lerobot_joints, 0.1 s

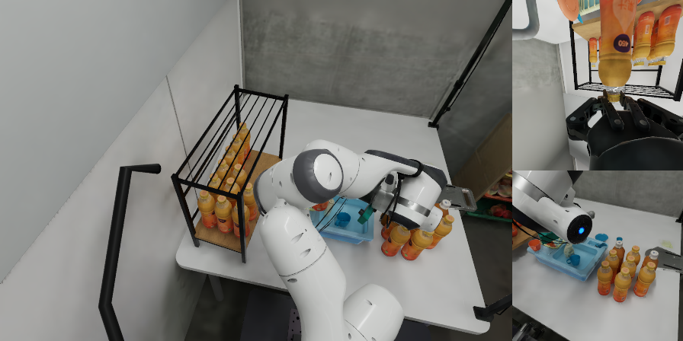R joints 49 54 -81 -142 121 53 -138, 527 8 388, 52 85 -11, -85 52 2, 31. Camera -149 173 1152, 65 9 -76, 13 -99 0
{"j1.pos": 48.6, "j2.pos": 54.4, "j3.pos": -80.5, "j4.pos": -141.8, "j5.pos": 120.5, "j6.pos": 52.9, "j7.pos": -138.1, "grip.pos": 36}

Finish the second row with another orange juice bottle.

{"j1.pos": 44.2, "j2.pos": 56.0, "j3.pos": -82.4, "j4.pos": -141.6, "j5.pos": 117.2, "j6.pos": 50.2, "j7.pos": -140.4, "grip.pos": 0}
